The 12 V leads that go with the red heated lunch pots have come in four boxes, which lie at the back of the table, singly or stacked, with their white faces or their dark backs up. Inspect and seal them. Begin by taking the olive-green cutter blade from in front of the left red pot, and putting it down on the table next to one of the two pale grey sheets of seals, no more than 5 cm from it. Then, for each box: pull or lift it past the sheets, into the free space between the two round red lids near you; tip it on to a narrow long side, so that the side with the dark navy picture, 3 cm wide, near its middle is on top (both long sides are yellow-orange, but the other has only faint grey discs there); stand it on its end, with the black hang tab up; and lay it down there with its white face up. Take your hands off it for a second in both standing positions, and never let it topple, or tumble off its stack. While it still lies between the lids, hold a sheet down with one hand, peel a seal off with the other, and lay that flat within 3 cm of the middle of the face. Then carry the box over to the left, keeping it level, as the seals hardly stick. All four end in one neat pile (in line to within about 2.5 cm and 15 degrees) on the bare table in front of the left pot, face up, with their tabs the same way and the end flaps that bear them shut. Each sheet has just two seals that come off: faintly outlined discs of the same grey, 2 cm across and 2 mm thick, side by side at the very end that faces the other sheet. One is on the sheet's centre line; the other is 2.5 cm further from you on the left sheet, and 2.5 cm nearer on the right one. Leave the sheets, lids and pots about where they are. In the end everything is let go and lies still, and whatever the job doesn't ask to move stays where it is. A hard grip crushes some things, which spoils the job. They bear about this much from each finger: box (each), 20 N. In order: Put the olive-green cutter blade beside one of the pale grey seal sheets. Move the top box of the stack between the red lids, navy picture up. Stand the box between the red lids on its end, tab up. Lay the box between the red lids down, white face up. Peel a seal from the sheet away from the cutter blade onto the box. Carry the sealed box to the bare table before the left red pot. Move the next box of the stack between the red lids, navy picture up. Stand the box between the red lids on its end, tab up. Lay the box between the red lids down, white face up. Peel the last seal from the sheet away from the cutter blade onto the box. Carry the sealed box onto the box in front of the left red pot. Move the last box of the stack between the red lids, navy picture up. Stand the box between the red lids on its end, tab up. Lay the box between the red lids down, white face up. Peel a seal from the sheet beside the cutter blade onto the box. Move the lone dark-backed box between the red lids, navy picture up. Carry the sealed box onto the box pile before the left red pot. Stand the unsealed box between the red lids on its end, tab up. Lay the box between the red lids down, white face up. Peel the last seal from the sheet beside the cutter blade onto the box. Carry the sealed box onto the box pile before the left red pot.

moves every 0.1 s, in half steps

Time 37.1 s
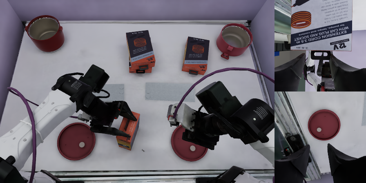C565 R550667290464593506523502597039 L499672296559578479531502595055

L511508510504498496500
L508504511505498498500
L507500513
L505498512505498498500
L505498512505500498500
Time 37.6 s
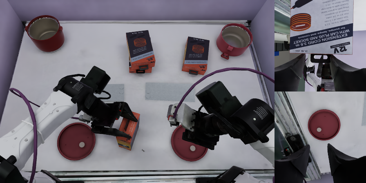C565 R550667290464593506523502597039 L500673296559578479531503595055

L505498512505500498500
L504498511505500498494
L504498511504500497494
L503498508503500499488
L502500505503500499488
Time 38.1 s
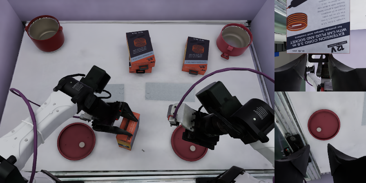C565 R550667290464593507523502597039 L501673297560578480531500595044

L500500504500500500488
L501500503500500500491
L499500502500500500493
L499500502500500500494
L499486502500500500494
L500472500500500500504
